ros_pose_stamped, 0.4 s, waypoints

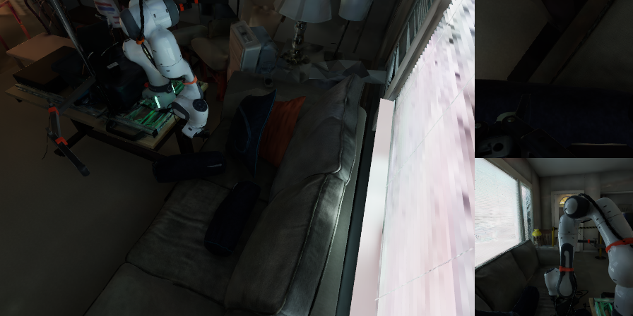R 263 -119 357, -30 14 -95, 79 59 -16, 88. Camera 914 -950 1449, -27 58 -77, 91 42 0
pose: {position: {x: 0.2626, y: -0.1192, z: 0.3568}, orientation: {x: -0.455, y: -0.875, z: 0.008, w: 0.165}}
gripper: {position: 0.0882}

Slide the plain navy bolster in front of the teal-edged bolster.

pose: {position: {x: 0.2622, y: -0.1066, z: 0.3569}, orientation: {x: -0.446, y: -0.878, z: 0.013, w: 0.172}}
